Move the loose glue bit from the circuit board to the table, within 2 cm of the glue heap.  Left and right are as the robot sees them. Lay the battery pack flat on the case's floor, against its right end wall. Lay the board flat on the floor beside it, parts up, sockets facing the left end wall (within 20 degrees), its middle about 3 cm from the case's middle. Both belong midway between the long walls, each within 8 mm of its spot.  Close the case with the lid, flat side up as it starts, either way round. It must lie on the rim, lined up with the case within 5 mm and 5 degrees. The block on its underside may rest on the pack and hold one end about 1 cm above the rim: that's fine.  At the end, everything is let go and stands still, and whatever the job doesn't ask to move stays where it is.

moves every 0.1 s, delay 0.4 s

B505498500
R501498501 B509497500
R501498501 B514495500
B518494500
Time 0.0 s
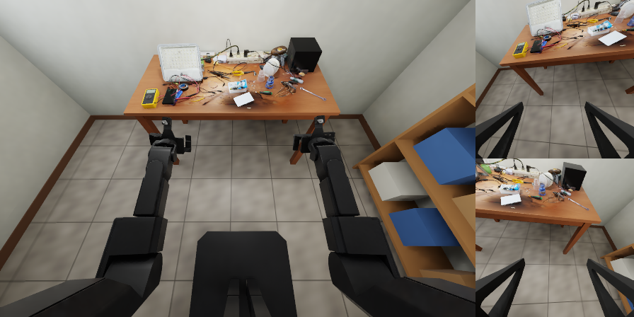C561 R573629351507552585599487499099e579609234 L433630350486552584598517506100e432608232

B520493500
B520493500
B520493500
B520493500
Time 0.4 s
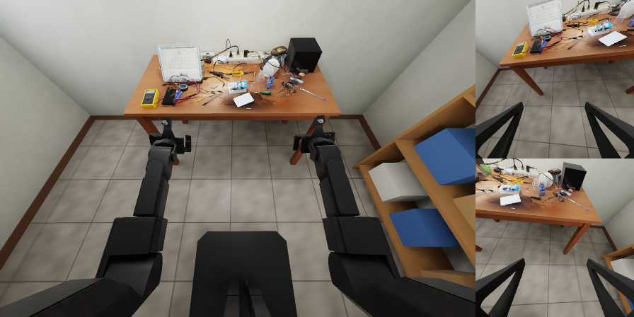C561 R573629352507552585599487499099e580609234 L433630350486552584598517506100e432608232

B520493500
B520493500
B520493500
B520493500
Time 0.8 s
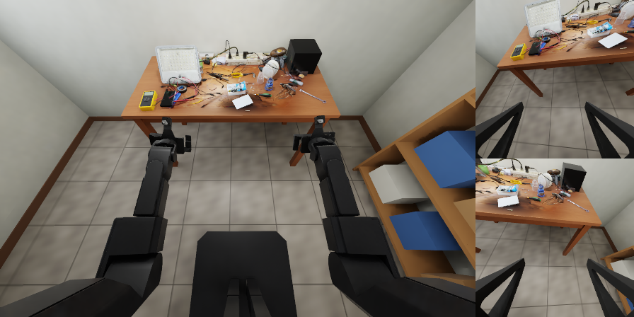C560 R578623351508552585599487498099e583603234 L437624351487552585598517505100e436602233

B520493500
B520493500
B520493500
B520493500
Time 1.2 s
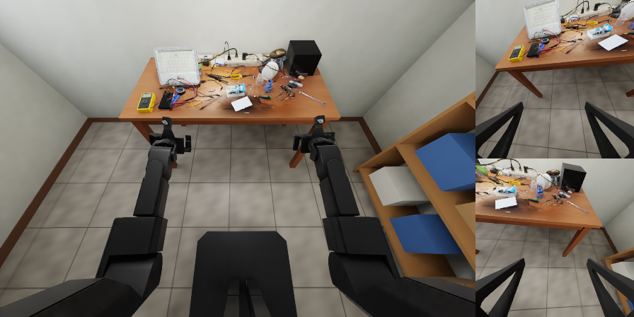C562 R573630348508552585599487498099e578609230 L433630348487552585598517505100e431608230

B520493500
B520493500
B520493500
B520493500
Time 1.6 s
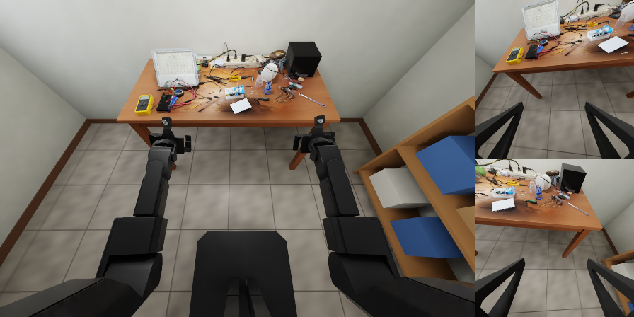C559 R572627352508552585599487499099e578607234 L432628351486552585598517505100e431606233

B520493500
B520493500
B520494500
B520494500
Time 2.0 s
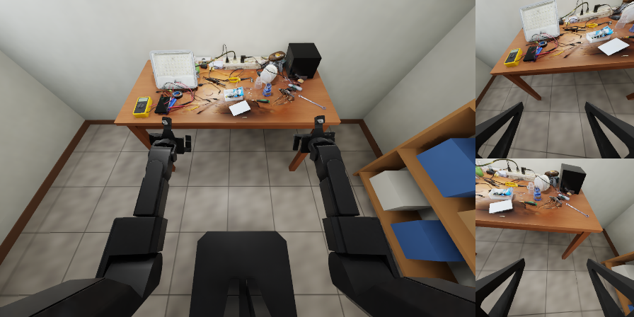C560 R576626351509552585599487497099e580606233 L436627352487552585598517504100e433605234

B520493500
B520493500
B520493500
B520493500
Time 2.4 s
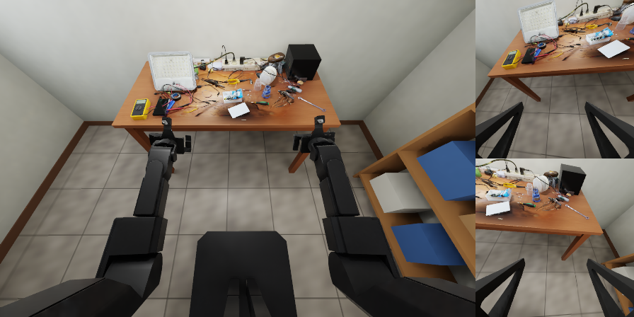C560 R573627352508552585599487499099e579606234 L433628350486552584598517506100e432606232

B520493500
B520493500
B520493500
B520493500
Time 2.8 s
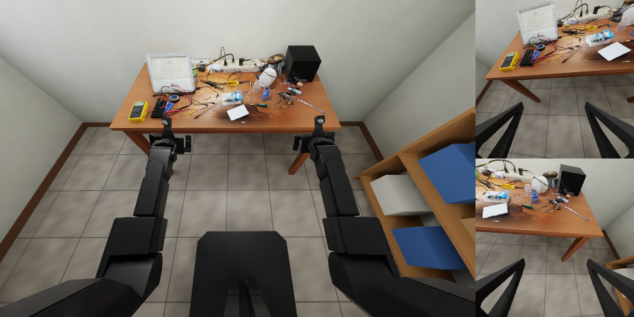C560 R574628350509552585599487498099e579608232 L434629350487552585598517504100e432607232

B520493500
B520493500
B520493500
B520493500
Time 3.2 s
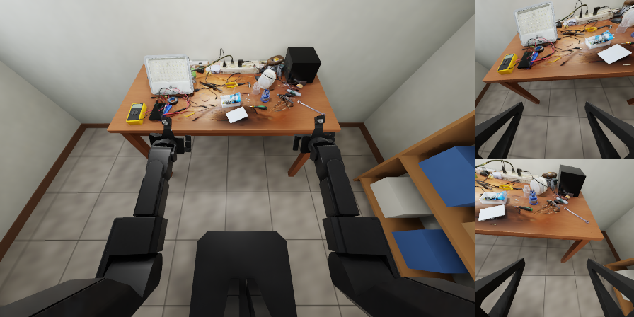C560 R574627352508552585599487498099e579606234 L433628351487552585598517505100e431605233

B520493500
B520493500
B520493500
B520493500
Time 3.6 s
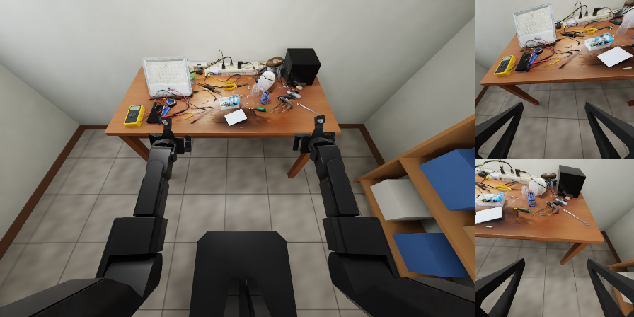C560 R575626350509552585599487498099e580606232 L435627350487552585598517504100e432605232

B520493500
B520493500
B520493500
B520493500
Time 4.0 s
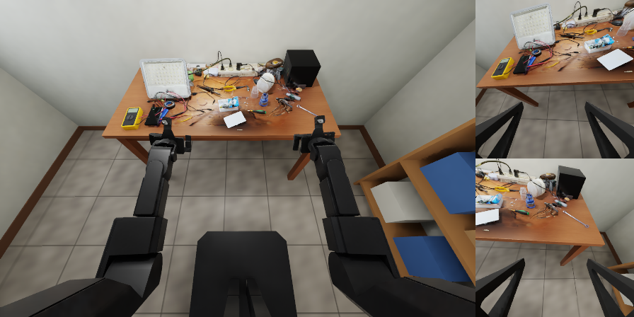C560 R573626354508552585599487498099e579606237 L433627354487552585598517505100e431605236

B520493500
B520493500
B520493500
B520493500
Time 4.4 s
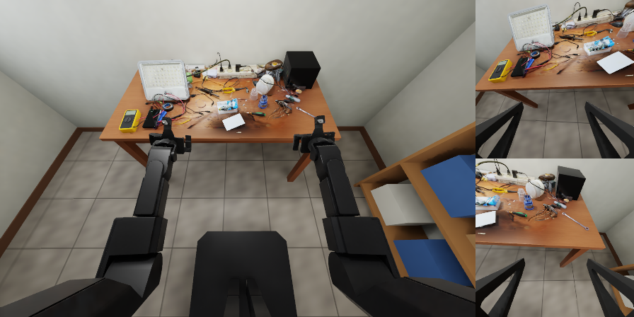C560 R575632355508552585599487498099e581611237 L435633355487552585598517505100e433611236

B520493500
B520493500
B520494500
B520494500
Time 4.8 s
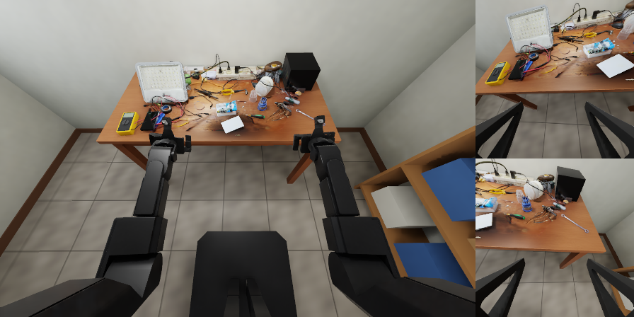C560 R576629350509552585599487498099e581609233 L436630351487552585598517505100e434608233

B520493500
B520493500
B520493500
B520493500
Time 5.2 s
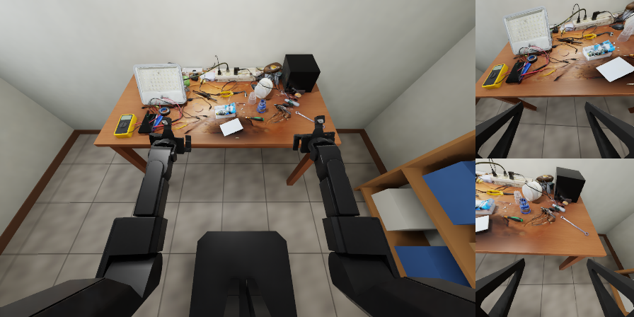C560 R574628352509552585599487497099e579608234 L434629352488552585598517504100e431607234

B520493500
B520493500
B520493500
B520493500
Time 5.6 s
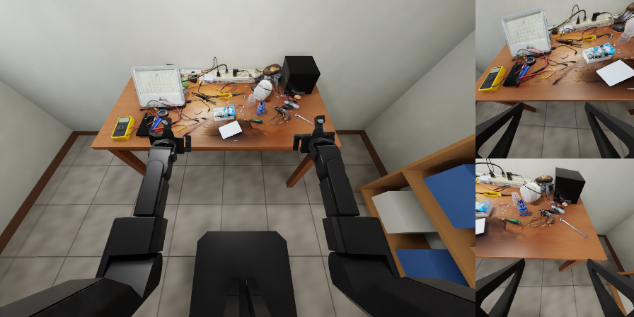C560 R573623350507552585599487499099e580603232 L433624348486552584598517506100e432602230

B520493500
B520493500
B519493500
B519493500
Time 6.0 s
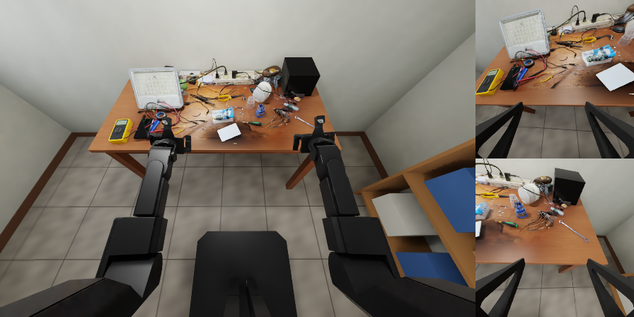C560 R575628353509552585599487498099e580607235 L435628354487552585598517504100e432606236

B519493500
B520493500
B520493500
B520493500
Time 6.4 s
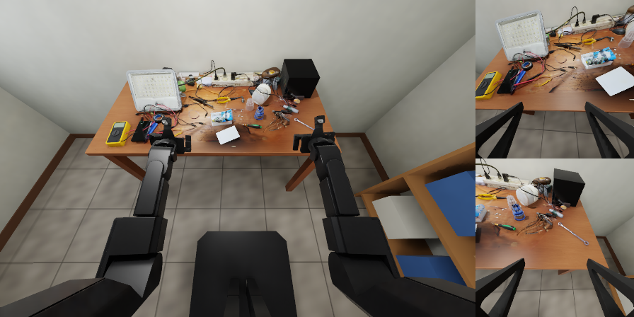C560 R576629350508552585599487498099e581608232 L435630349487552585598517505100e434608231

B520493500
B520493500
B520493500
B520493500
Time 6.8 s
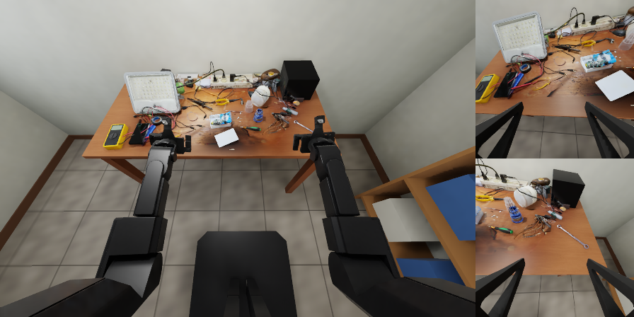C560 R573628353508552585599487498099e578608235 L433629352487552585598517505100e431607234

B520493500
B520493500
B520493500
B520493500
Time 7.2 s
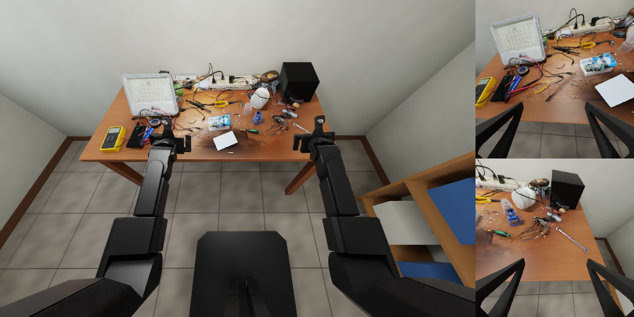C561 R575629350508552585599487498099e580608232 L435630350487552585598517505100e433608232

B520494500
B520494500
B520493500
B520493500
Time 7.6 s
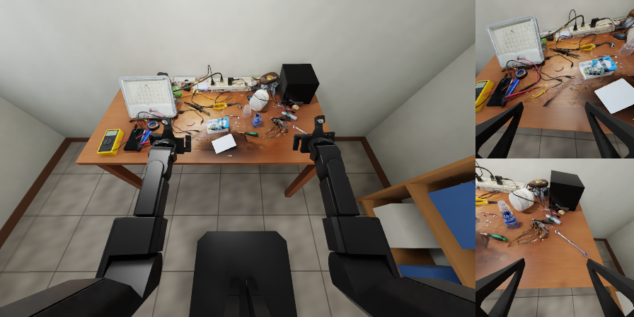C560 R574627352507552585599487499099e580607234 L433628350486552584598517506100e433606232

B520493500
B520493500
B520493500
B520493500
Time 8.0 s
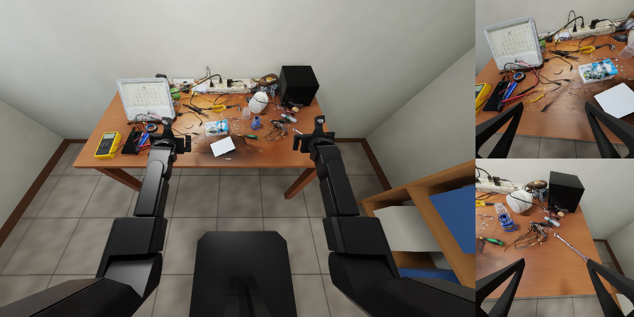C561 R574626351508552585599487499099e580606234 L434627350486552584598517506100e433605232

B520493500
B520493500
B520493500
B520493500
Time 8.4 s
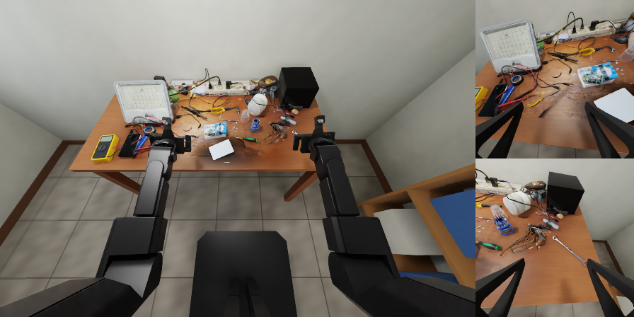C560 R572627353508552585599487499099e578607235 L431628352486552584598517505100e430606234

B520493500
B520493500
B520493500
B520493500
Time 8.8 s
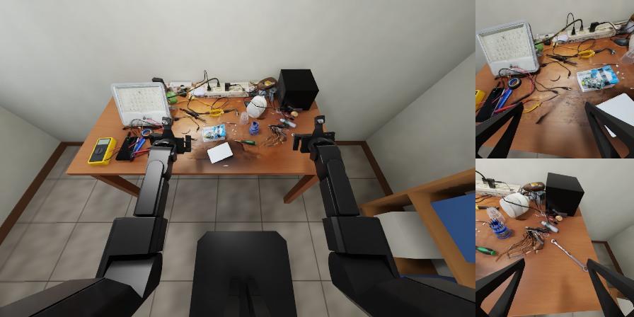C560 R573627354509552585599487498099e578606236 L432627354487552585598517505100e430605236

B520493500
B520493500
B520493500
B520493500
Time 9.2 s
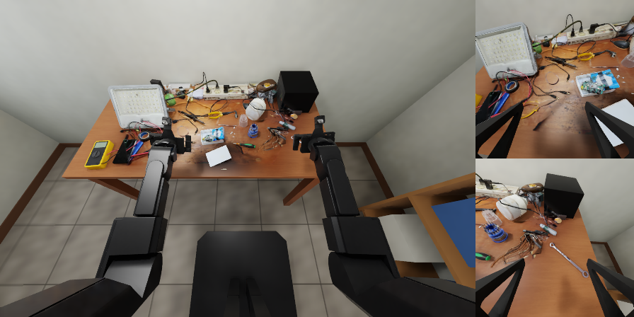C560 R572628350508552585599487498099e577608233 L432629350487552585598517505100e430607232

B520493500
B520493500
B520493500
B520493500
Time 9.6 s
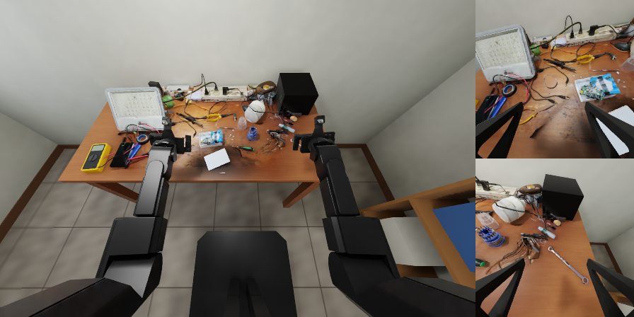C560 R574626354508552585599487498099e579606236 L434627354487552585598517505100e432605236

B520493500
B520493500
B520493500
B520493500
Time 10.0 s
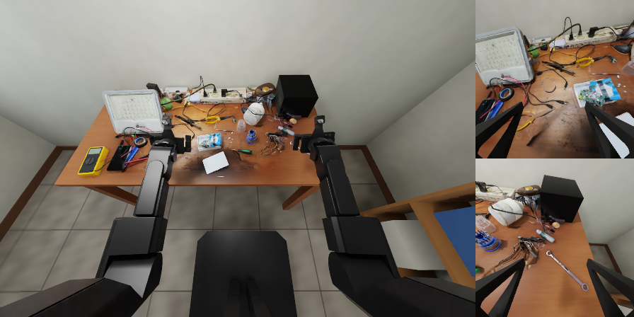C560 R572625357508552585599487499099e578605240 L432626357486552585598517505100e431604239

B520494500
B520494500
B520493500
B520493500
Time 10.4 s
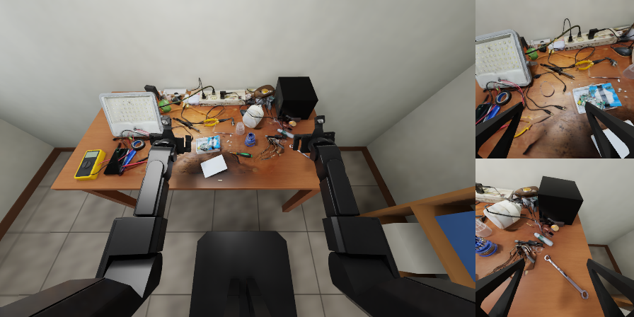C560 R574625352508552585599487499099e579605234 L433626351486552585598517505100e432604233

B520493500
B520493500
B520493500
B520493500
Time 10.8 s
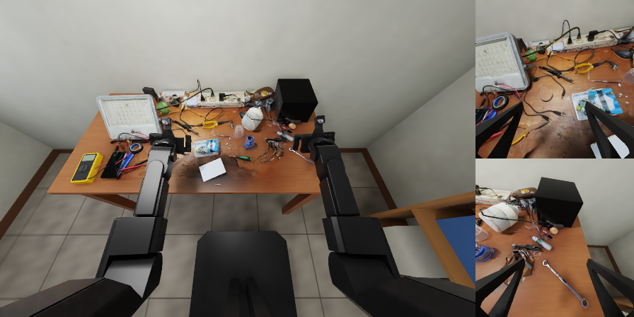C560 R574626354508552585599487498099e579606236 L433627353487552585598517505100e432605235

B520493500
B520493500
B520493500
B520493500
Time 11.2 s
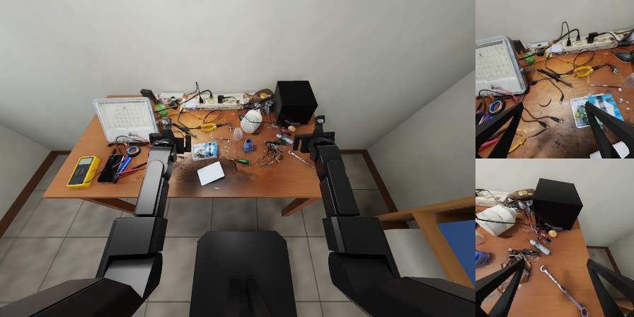C560 R575627352508552585599487499099e581606234 L435627351487552585598517505100e433605233

B520493500
B520493500
B520493500
B520493500
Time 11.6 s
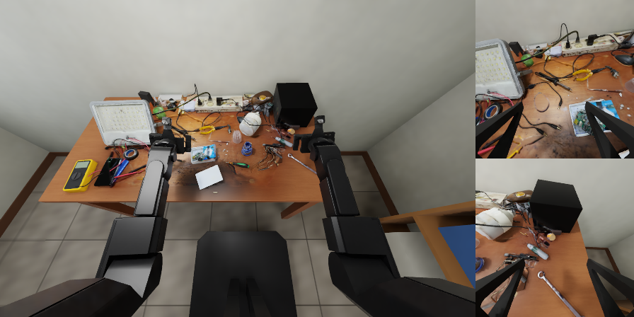C560 R574625353508552585599487498099e580605235 L434626352487552585598517505100e432604234

B520493500
B520493500
B520493500
B520493500
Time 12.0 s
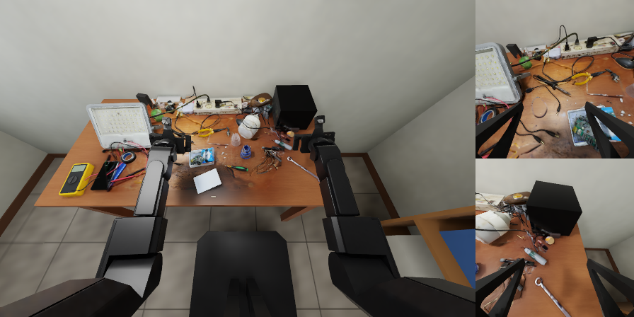C560 R576629347509552585599487497099e580609229 L436630348488552585598517504100e433608230

B520493500
B520493500
B520493500
B519493500
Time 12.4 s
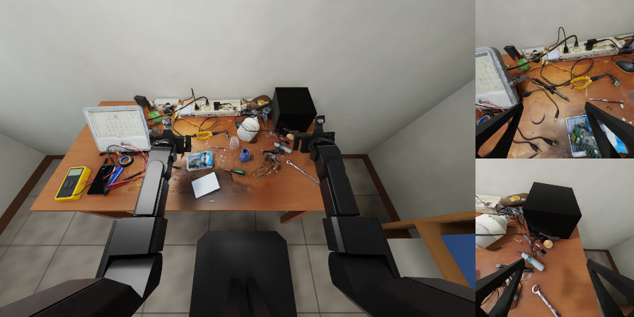C560 R573626353508552585599487498099e579606235 L433627353487552585598517505100e431605235

B519493500
B519493500
B520494500
B520494500
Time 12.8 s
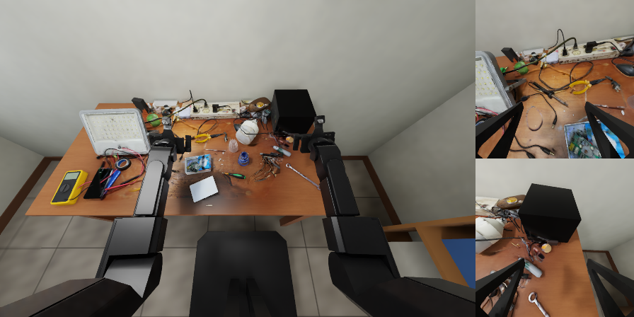C561 R581627348508552585599487499099e587606230 L440627347486552585598517505100e439605229

B520493500
B520493500
B520493500
B520493500
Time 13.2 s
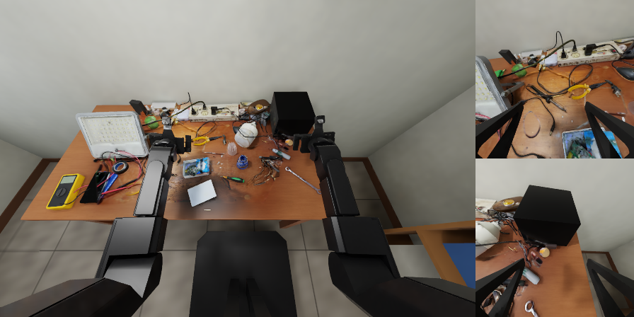C560 R575626352509552585599487497099e580606234 L435627353487552585598517504100e432605235

B520493500
B520493500
B520493500
B515495500
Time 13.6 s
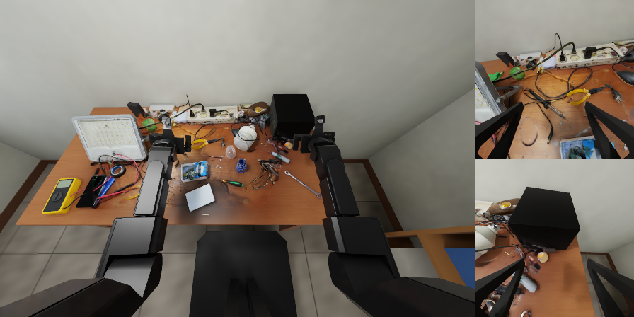C560 R577625352508552585599487498099e582605234 L436626352487552585598517505100e434604234

B511496500
B506498500
hold
hold
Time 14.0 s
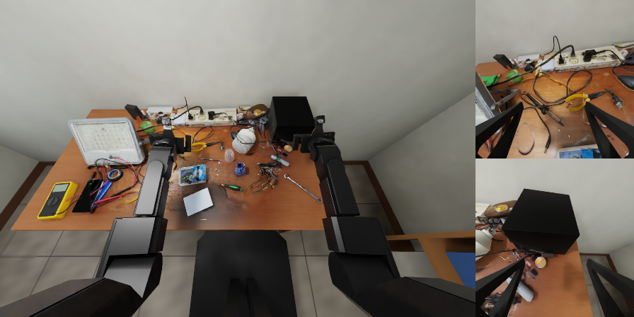C560 R573628357509552585599487498099e577608238 L432629357487552585598517504100e430607239

hold
L494497495497502500500
L489495491494505500500
L488492490491507499484
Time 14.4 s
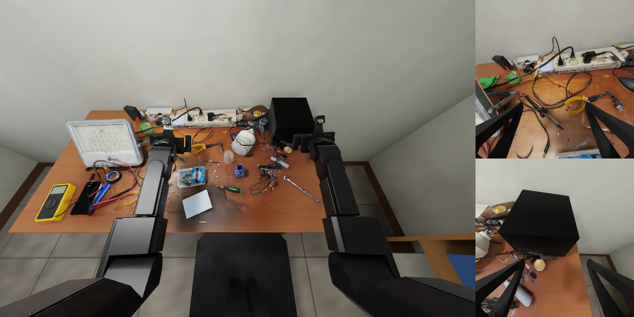C560 R575627352509552585599487498099e580607235 L434628352487552585598517505100e431606234

L489495488488508498484
L494501487487509497487
L495503488486508496500
L493503488486508496486
L494501490487508496489
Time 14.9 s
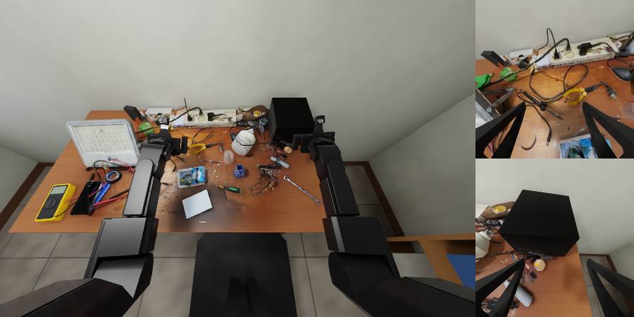C560 R575627352509552585599487498099e580607235 L434629349496563578599514494087e426604234

L493504490486508497489
L494508488485509497495
L495509488484509496485
L494508488484508496489
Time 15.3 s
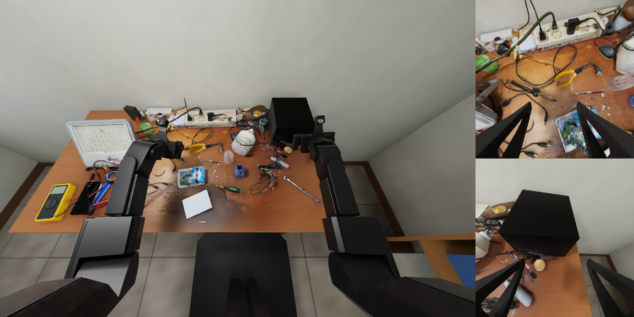C560 R575627352509552585599487498099e580607235 L435632342511578562597504478069e419601235

L496509488485508496489
L497509486484509496500
L497510485484509496486e479482516
L496509487484509496489e476479518
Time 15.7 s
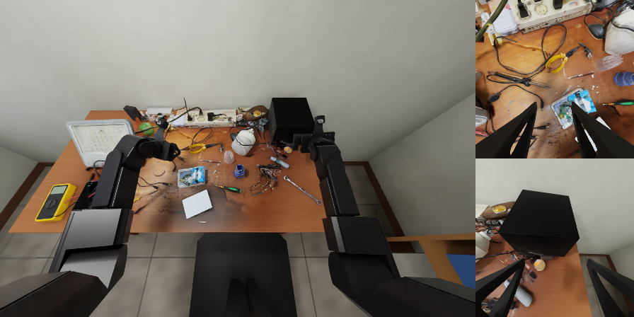C560 R575627352509552585599487498099e580607235 L434634336524588542593491465052e413598238

L493510485483510498489
L495510487484508497495
L500511488484508496486e487482522
L500512488484508496489e482475527
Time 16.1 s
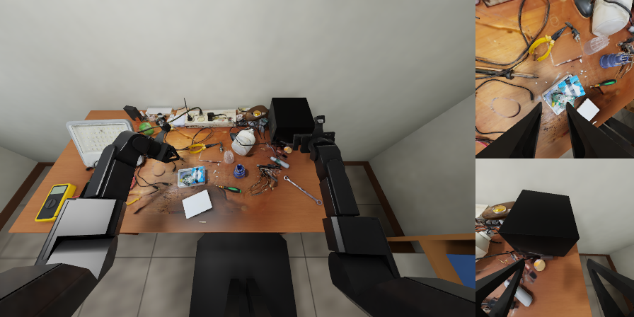C560 R575627352509552585599487498099e580607235 L436636330536591518586475456035e408593244

L496516486488507500495
L499516485493504500500
L505515484495502499500e493493502
L505513485496502499500e490489503
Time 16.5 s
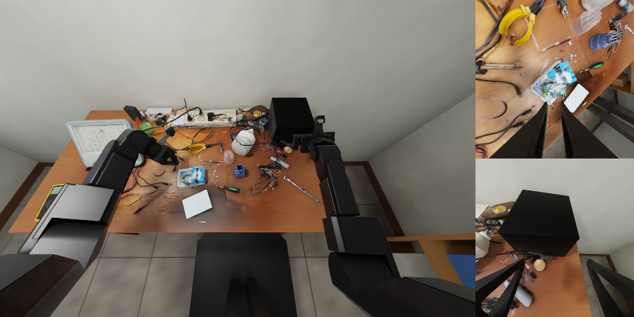C560 R575627352509552585599487498099e580607235 L437639324544590493577458452018e403588250

L499514489497502503500
L498509498
L501508500500500501500e495491507
L501509499e493488509
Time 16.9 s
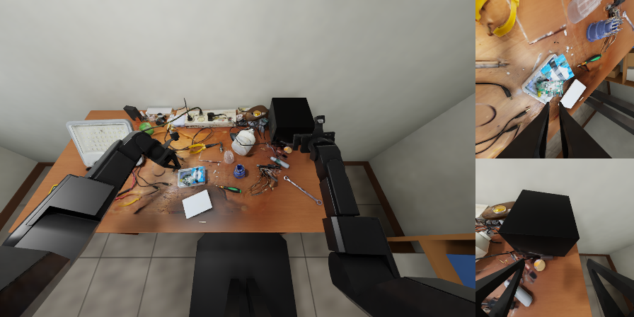C560 R575627352509552585599487498099e580607235 L440644320546587484573453451015e400583255

L498508498
L496507502500499501500
L499506502
L499504501e496492506
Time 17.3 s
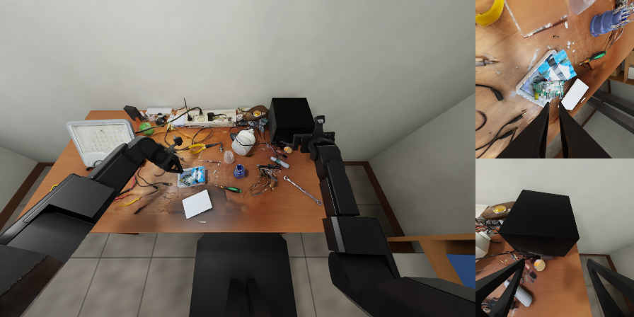C560 R575627352509552585599487498099e580607235 L441647318545588483573453451015e398581256

L499502501e495491506
L496500500
L494499501
L496499502
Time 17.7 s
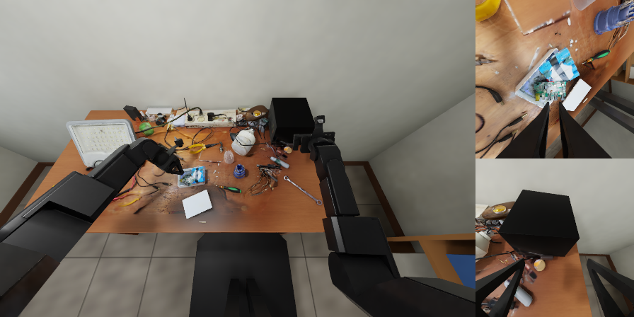C560 R575627352509552585599487498099e580607235 L441650319545588483573453451015e398580257

L497499502
L497499501
L497500501
hold
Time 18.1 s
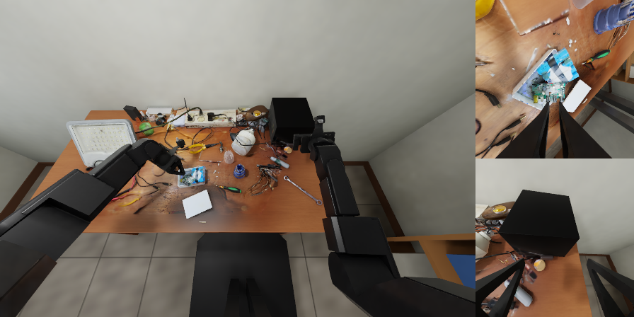C560 R575627352509552585599487498099e580607235 L442650318545588482573453451015e397578259

hold
hold
hold
L503508497
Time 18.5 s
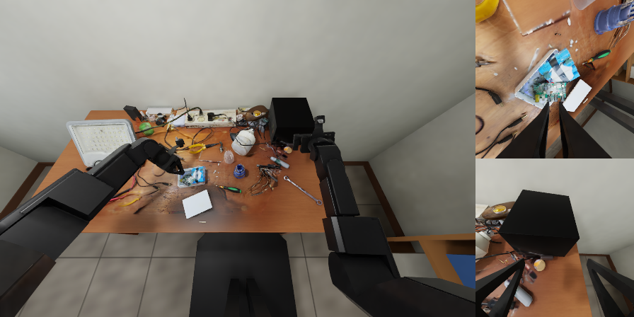C560 R575627352509552585599487498099e580607235 L441650319544588483573453451015e397578259

L506514494499499500500
L506515492
L509514492e504501505
L509514492e503500506
L505512492
